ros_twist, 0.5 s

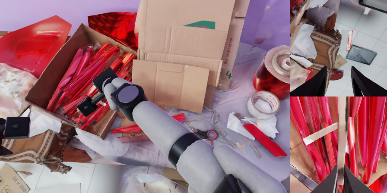R 562 211 90, 43 42 -80, 56 57 60, 9. L 336 396 202, 0 0 -100, -97 -24 0, 35. Camera 260 3 664, 42 13 -90, 8 -99 -10

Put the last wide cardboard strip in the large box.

right_twist: {linear: {x: 0.013, y: 0.011, z: -0.007}, angular: {x: 0.01, y: -0.02, z: 0.01}}
right_gripper: {position: 0.000}
left_twist: {linear: {x: 0.000, y: 0.000, z: 0.000}, angular: {x: 0.00, y: 0.00, z: 0.00}}
left_gripper: {position: 0.036}
